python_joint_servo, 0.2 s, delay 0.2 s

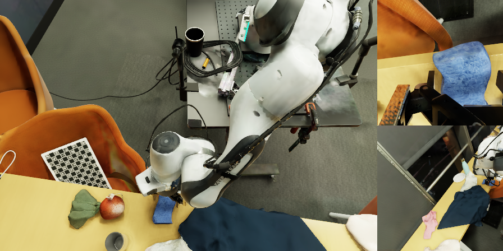R joints 0 77 -32 -87 88 152 -71, 567 -347 19, 24 -7 -97, 27 96 0, 82. Camera 717 -258 899, -46 -2 -89, -3 100 -1
arm.servo_j([0.006, 1.343, -0.559, -1.517, 1.533, 2.654, -1.245])
arm.gripper.move(0.082)

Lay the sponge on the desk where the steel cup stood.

arm.servo_j([-0.002, 1.375, -0.555, -1.474, 1.545, 2.665, -1.230])
arm.gripper.move(0.083)
